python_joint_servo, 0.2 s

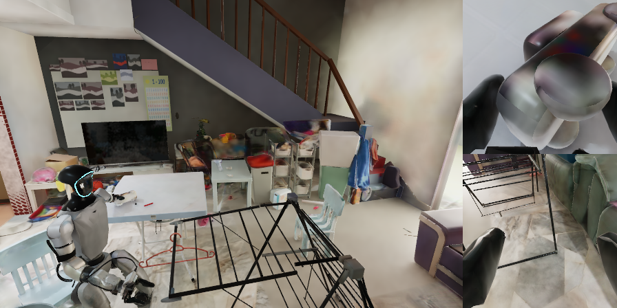R joints -13 -7 -7 18 7 9 10, 389 -168 15, 95 10 -31, 7 -99 -10, 72. L joints 50 31 71 59 -60 9 -30, -212 529 45, 10 87 -48, 98 0 21, 71. Camera 880 -881 907, -15 94 -31, 99 16 0
right.servo_j([-0.222, -0.127, -0.119, 0.318, 0.127, 0.163, 0.176])
right.gripper.move(0.072)
left.servo_j([0.866, 0.540, 1.239, 1.033, -1.050, 0.165, -0.529])
left.gripper.move(0.071)

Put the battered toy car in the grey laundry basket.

left.servo_j([0.875, 0.428, 1.231, 0.849, -1.049, 0.170, -0.485])
left.gripper.move(0.063)
